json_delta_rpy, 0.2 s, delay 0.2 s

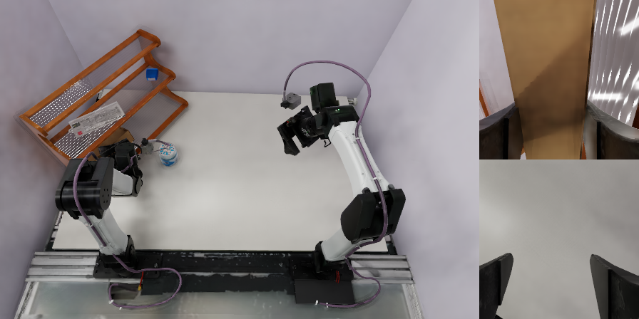R 348 -212 207, 40 37 -84, 68 -74 0, 80. L 376 436 70, 76 56 -32, -20 -27 -94, 50. Camera -184 1 969, 52 -4 -85, 0 -100 5

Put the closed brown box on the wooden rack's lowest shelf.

{"right": {"grip": 0.91}, "left": {"position": {"x": 0.3, "y": -0.3, "z": 0.0}, "grip": 0.35}}
